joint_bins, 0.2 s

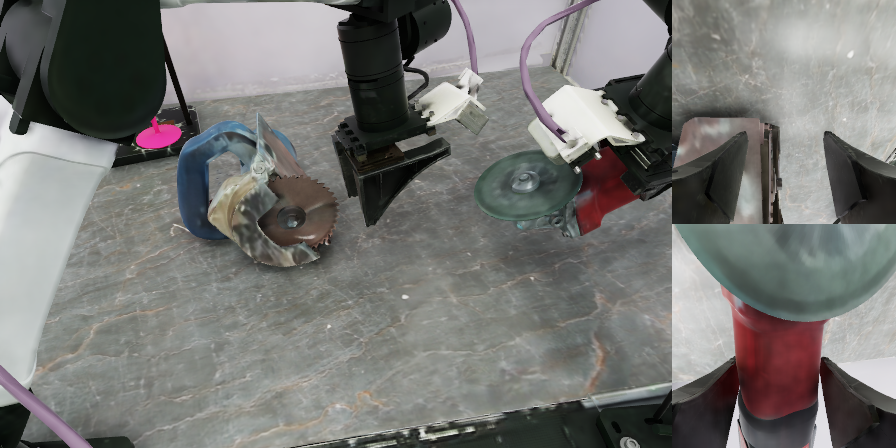R joints 9 63 53 -64 -5 -97, 226 -290 150, 25 13 -96, 92 27 27, 62. L joints -49 131 118 -75 11 29, 274 -26 93, -11 -18 -98, -97 -19 15, 63. Camera -144 24 441, 73 -2 -68, -6 -100 -4

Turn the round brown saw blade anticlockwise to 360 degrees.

128 128 128 128 128 128 61 128 128 122 131 127 127 163
